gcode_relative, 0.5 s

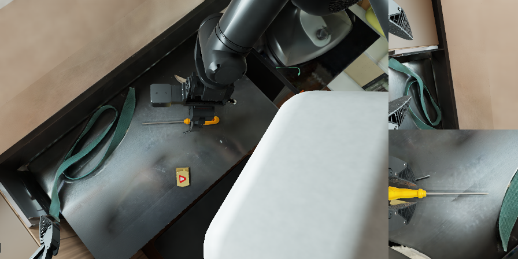R 354 -99 23, 11 14 -98, 78 -62 0, 29. L 373 350 223, 78 -18 -60, -23 -97 0, 92. Camera 166 58 877, 18 -16 -97, -66 -75 0

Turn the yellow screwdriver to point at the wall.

T1 G91 G1 X-1.1 Y-0.2 Z-6.2 A-0.2 B0.1 C0.0 S9.3
